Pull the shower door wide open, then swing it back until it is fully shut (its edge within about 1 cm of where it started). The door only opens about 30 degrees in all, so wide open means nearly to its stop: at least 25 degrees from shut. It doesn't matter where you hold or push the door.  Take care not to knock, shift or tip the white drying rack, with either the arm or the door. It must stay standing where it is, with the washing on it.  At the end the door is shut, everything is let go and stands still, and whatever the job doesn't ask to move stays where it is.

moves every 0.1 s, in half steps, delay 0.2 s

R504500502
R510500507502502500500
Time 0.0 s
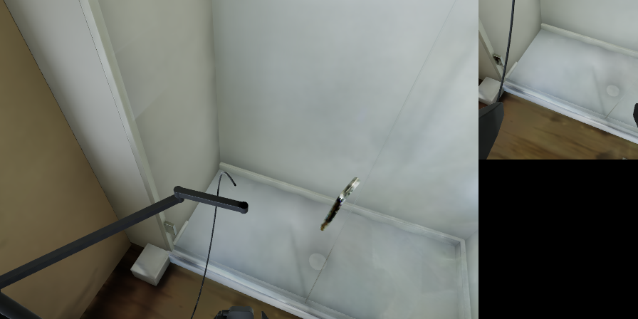C548 R505683302502561580600498499087

R533498522510504501500
R550496537518506501500
R575498555526508502492
R590498566530508500491
R602498572532510500493
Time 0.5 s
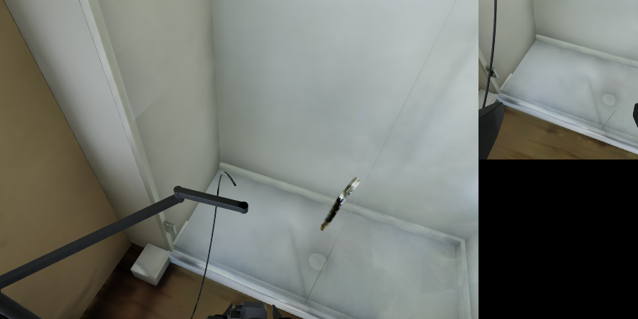C548 R513683308505554584600499495084

R602496572532510502500
R602498572532510502492
R602496572532510502500
R602496570532512502492
R602494570534512502500
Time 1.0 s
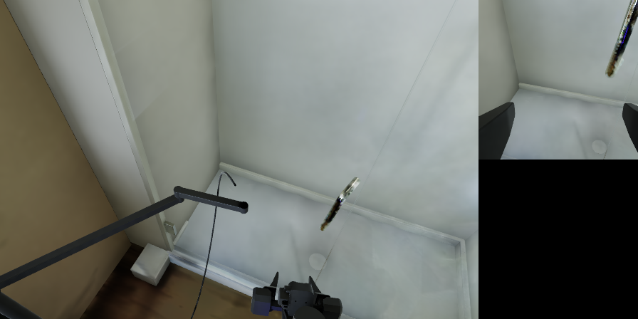C548 R538684326512529595599503486069

R592494564530510502494
R583496559528508502500
R563494544522506501500
R548496533516506501500
R525498518508504500500
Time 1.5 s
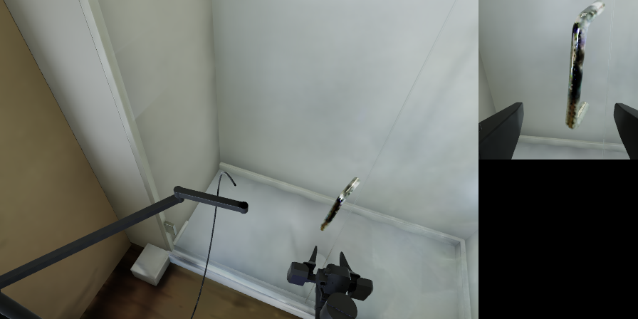C548 R560685341520507598597509479060

R513498509
R506498502
R502494500
hold
hold
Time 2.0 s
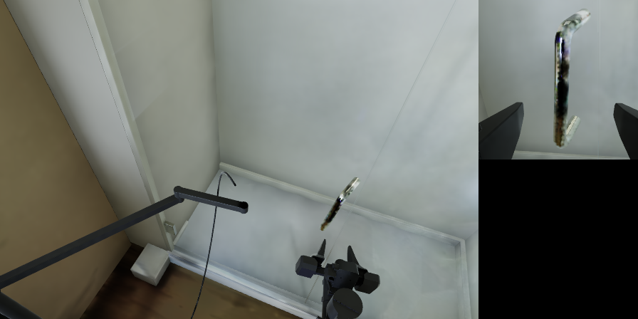C548 R566685346522500597597511478060

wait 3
R503504514500498500500
R508514527
R512524563502494498493
R516536593502490498493
R516530603500488498493
R516522601500490500500
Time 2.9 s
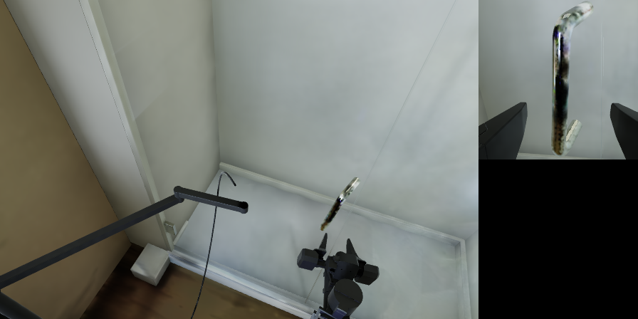C548 R568689354520499598597511480052

R513510581500492500491
R508504563
R504500534500496500492
R503500516
R502502506500500500488
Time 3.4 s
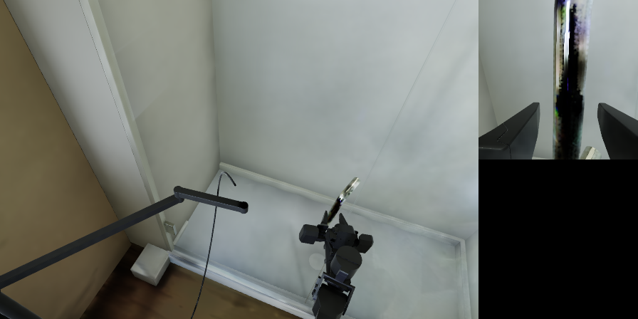C548 R571693375513500599599511487040

R500500502500500498493
R498500500500500498487
hold
R500502500500500500489
R502500500500500500494
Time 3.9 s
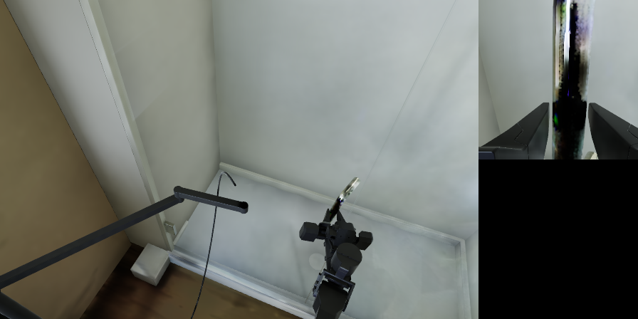C548 R571694376512499599599511488023

R500498500500500500480
R500500500500500500481
R500500500500500500483
R502500498500500500483
R500498500502500500483
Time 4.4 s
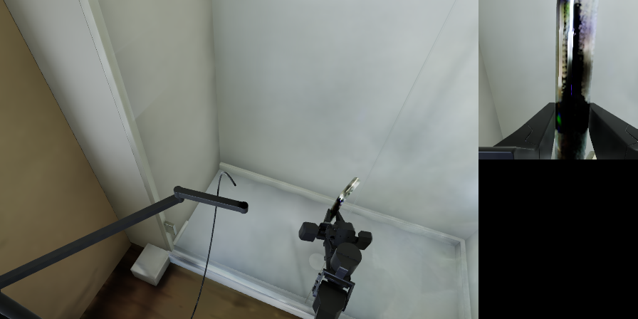C548 R571694376512500599599511489018

hold
hold
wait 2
R498502498
R496500494
R491502479
